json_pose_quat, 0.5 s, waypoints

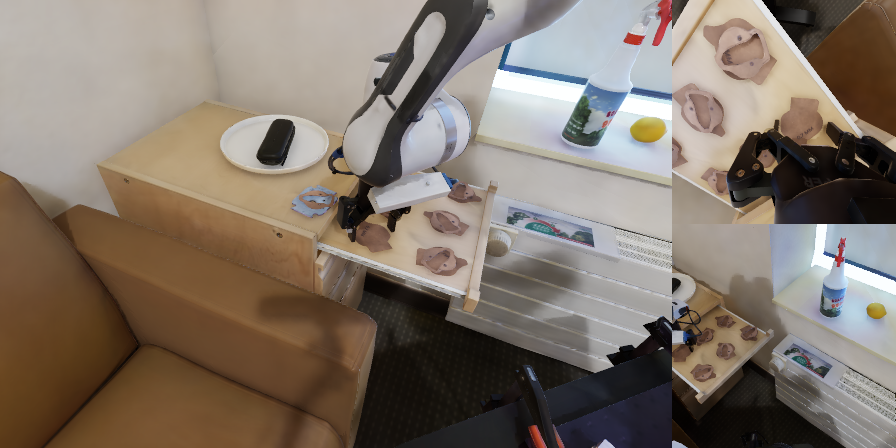R 545 204 -31, -2 1 -100, -13 99 2, 84. Camera 45 432 492, 70 -21 -68, -24 -97 5
{"arm": {"position": [0.545, 0.204, -0.031], "rotation": [0.011, 0.064, -0.998, -0.007], "gripper": 0.084}}

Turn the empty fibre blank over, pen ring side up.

{"arm": {"position": [0.545, 0.204, -0.037], "rotation": [0.009, 0.064, -0.998, -0.006], "gripper": 0.056}}
